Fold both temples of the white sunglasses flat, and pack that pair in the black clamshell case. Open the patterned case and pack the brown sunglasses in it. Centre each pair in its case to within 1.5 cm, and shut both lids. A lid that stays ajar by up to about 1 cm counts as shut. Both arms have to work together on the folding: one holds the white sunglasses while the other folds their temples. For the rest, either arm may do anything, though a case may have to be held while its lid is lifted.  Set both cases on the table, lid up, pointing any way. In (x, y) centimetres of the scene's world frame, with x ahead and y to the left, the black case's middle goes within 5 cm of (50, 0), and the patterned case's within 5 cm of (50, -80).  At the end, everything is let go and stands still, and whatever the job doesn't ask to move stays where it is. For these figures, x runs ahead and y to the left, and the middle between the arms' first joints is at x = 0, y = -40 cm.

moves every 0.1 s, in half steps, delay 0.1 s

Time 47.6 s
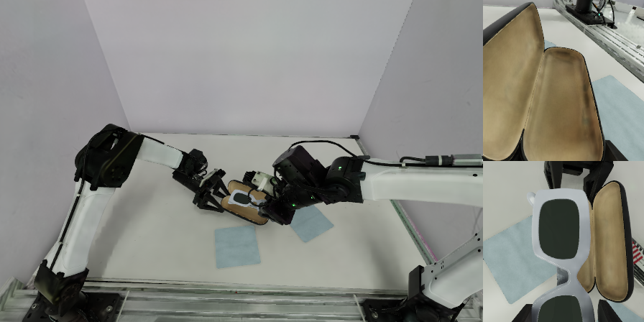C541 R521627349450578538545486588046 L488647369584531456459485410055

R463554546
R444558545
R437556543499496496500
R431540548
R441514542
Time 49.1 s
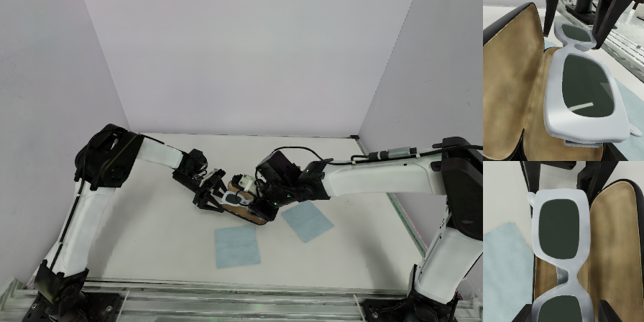C541 R511639359451579537543484589046 L488647369584531456459485410055

hold
R496504507502502507500
R492508514505504512500
R496518515503504511500
R504534507500504506500
R513548497
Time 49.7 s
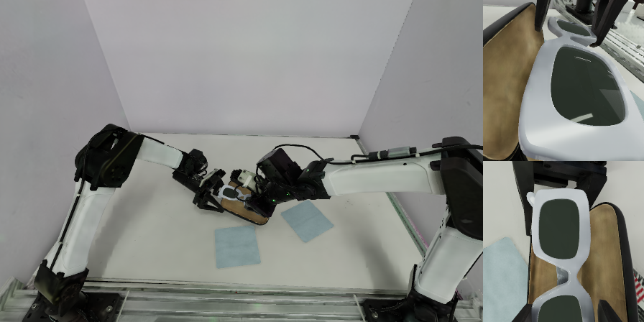C541 R508637362446574541545484588046 L488647369584531456459485410055

R517546490495502497500
R516542488493502496500
R518540488493502496500
R520546489493502494500
R522550487492502492500
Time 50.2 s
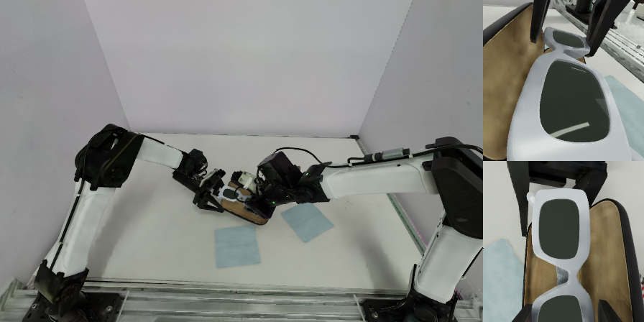C541 R508639362446573541545484588046 L488647369584531456459485410055

R520546487492502492500
R518538486493502494500
R518532486493502494500
R518530486493502494500
R518532486493502494500
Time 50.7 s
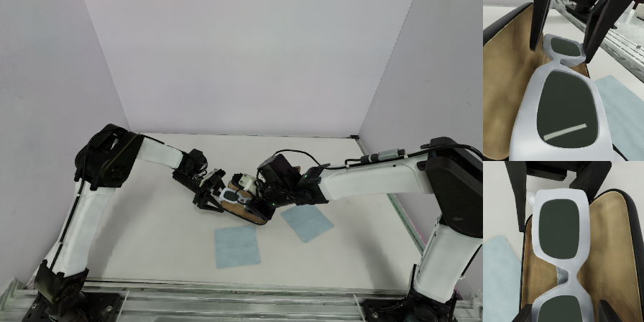C541 R509642362447574541545485588046 L488647369584531456459485410055

R516528488495502495500
R511518490
R505506497
hold
hold
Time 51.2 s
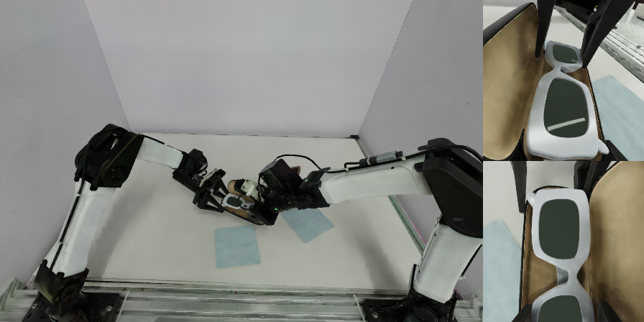C541 R511645361449576539545485588046 L488647369584531456459485410055

hold
R500500500500500500514
R500500500500500500505
hold
R503500503501502498495 L503500497
R503500503 L503500497
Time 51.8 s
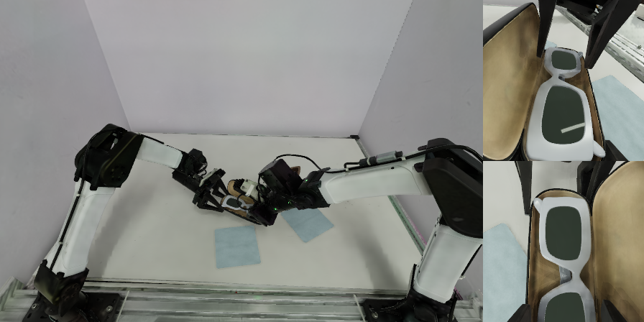C541 R510645360447576538545487588051 L487647369585531456459485410055

R503500503
hold
R511494490497500495500
R520486480492500492500
R521468475487500488500
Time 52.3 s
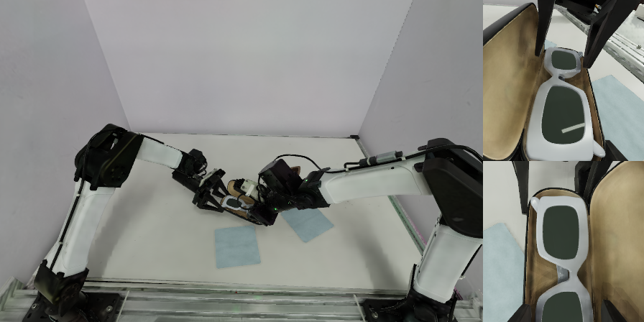C541 R511646360449577538545486588051 L487647369585531456459484410055

R520444472483500487500
R512416476482500491500
R503398480483500495500
R501394482482500497500
R499398479478498498500
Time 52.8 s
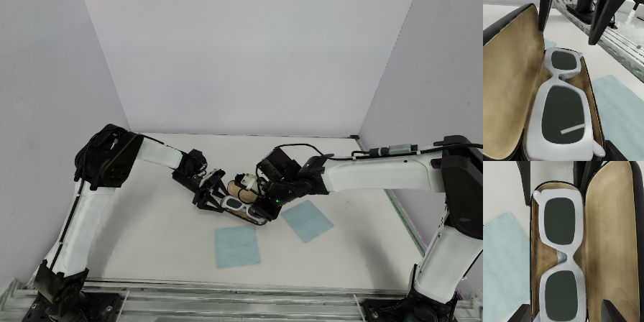C541 R513635358456583533546490588051 L487647369584531456459484410055

R508416502476494504500
R515436523475492508500
R533472556473492509500
R538498576473488509500
R537512586473486509500
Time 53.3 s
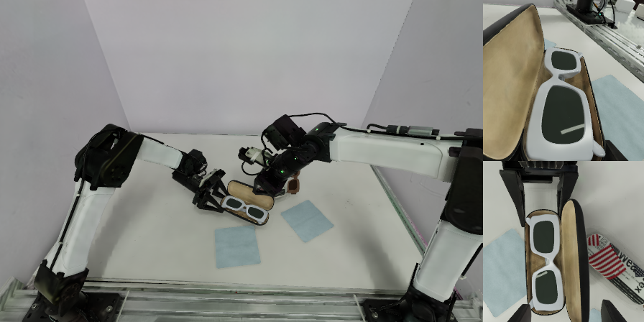C541 R517624369452584525550502587051 L487647369584531456459484410055

R534510590476484512500
R516516571481484516500
R503524552487484517500
R487544519488484515500
R474554503490484514500
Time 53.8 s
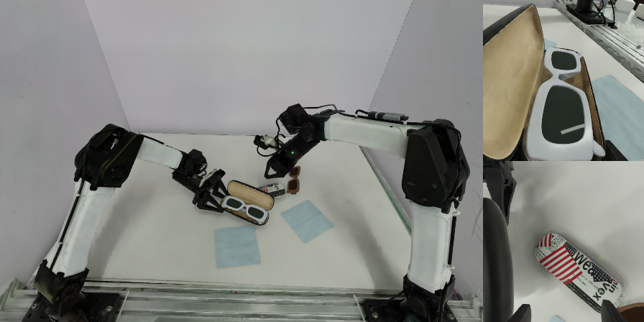C541 R526633387450585516551514585051 L487647369584531456459484410055

R463538482494488513500
R463528461495490511500
R461510438496492507500
R450488425500492506500
R448464424507494506500
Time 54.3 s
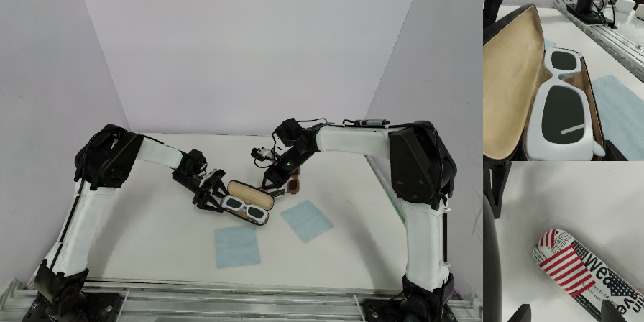C541 R522643381449585510548519585051 L487647369584531456459484410055

R452444431513498506500
R458444441517500505500
R462456442517500505500
R467478439512498501500
R471492436508498500500
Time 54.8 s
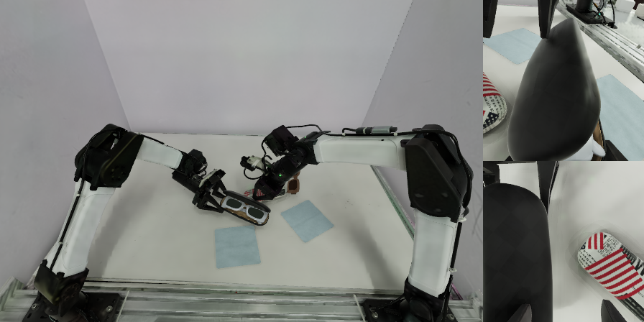C541 R514639369450585515547512588051 L487647369584531456459484410055

R480488457506498502500
R488482474505500503500
R491472494507500506500
R495470497506500508500
R495472495504498507500
